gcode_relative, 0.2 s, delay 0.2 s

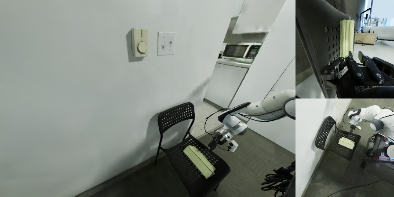R 492 -51 -233, 2 92 -40, 1 40 92, 27. Camera 334 547 492, 76 -41 -51, -48 -88 -1

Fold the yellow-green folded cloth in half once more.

G91 G1 X1.0 Y-1.7 Z22.9 A-3.8 B-0.1 C0.1 S26.3
